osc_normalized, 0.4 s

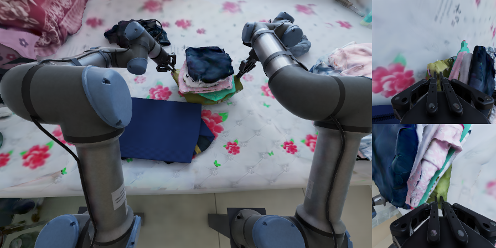R 736 -342 111, -26 43 -86, 47 -73 -50, 10. L 771 29 109, 24 -48 -85, 38 -76 53, 10. Camera 75 -22 762, 47 -3 -88, 0 -100 4

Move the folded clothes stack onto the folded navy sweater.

[0.004, 0.009, 0.189, 0.000, 0.000, 0.000, 1.00, -0.003, -0.012, 0.189, 0.000, 0.000, 0.000, 1.00]
